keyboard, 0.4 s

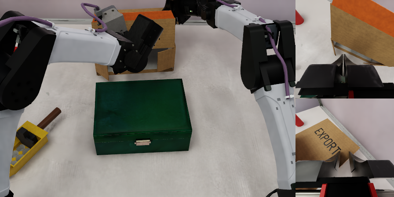R 53 582 890, -78 28 55, 57 -3 82, 30. L -82 602 700, -37 45 81, 86 -16 48, 0. Camera 699, 1 74 67, 100 -1 0

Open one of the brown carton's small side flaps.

R> d1 f4 s3 k2 x1 L> a21 f1 w2 k2 e3 j1
